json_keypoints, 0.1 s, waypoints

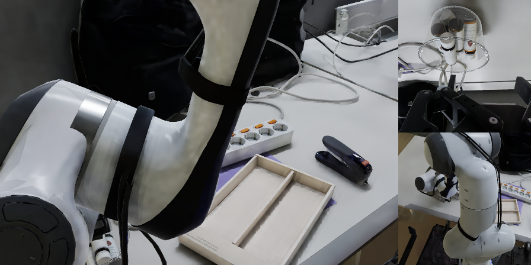R 450 297 116, 69 -17 -70, 23 97 -1, 88. Camera 20 359 544, 67 -50 -55, -60 -80 0
{"arm": {"points": [366.8, 316.9, 199.6, 437.8, 244.3, 116.0, 462.4, 349.4, 115.2]}}

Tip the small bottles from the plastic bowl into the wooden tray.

{"arm": {"points": [369.5, 320.7, 199.5, 441.7, 248.9, 116.1, 465.4, 354.3, 115.9]}}
